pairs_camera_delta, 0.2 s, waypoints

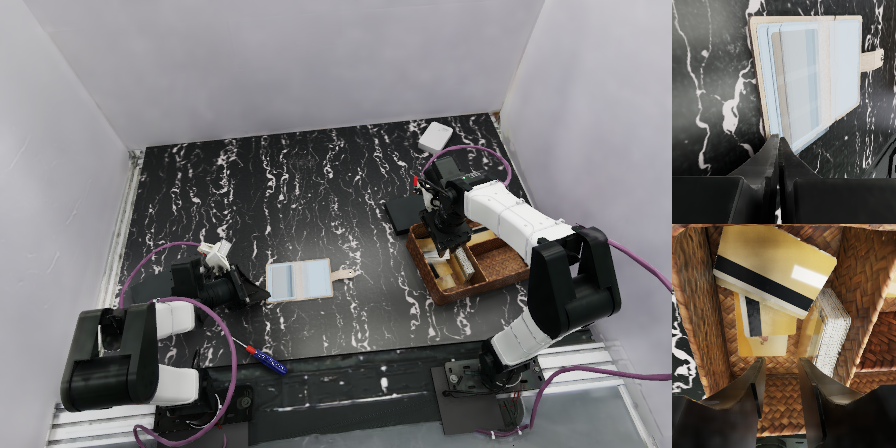R 254 56 913, 3 35 94, 92 -38 12, 26. L -173 163 936, 64 -18 74, 65 -39 -66, 0. Camera 891, -2 -54 -84

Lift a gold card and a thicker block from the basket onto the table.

R: position x=+9 y=-12 z=-12 rotation rx=+1.8 ry=+3.9 rz=+3.0 grip=+1 | L: position x=-3 y=+9 z=+4 rotation rx=-2.6 ry=-2.0 rz=-0.1
